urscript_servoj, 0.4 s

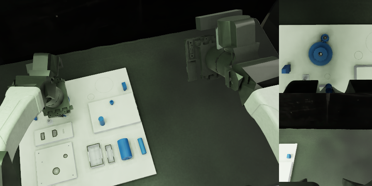R joints -1 73 72 -41 -1 0, 340 -254 227, 75 0 -66, -1 -100 -1, 74. L joints -16 110 82 -41 -4 -15, 385 143 57, 36 -3 -93, 0 -100 3, 11. Camera -2 -2 819, 46 -11 -88, -25 -97 -1
servoj([-0.0163, 1.2683, 1.2507, -0.7108, -0.0142, 0.0030]) # right
rq_move(0) # right
servoj([-0.2706, 1.9140, 1.4255, -0.7216, -0.0688, -0.2664]) # left
rq_move(216) # left

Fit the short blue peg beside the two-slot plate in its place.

servoj([0.0178, 1.9251, 1.4559, -0.7768, 0.3036, -0.0940]) # left
rq_move(255) # left
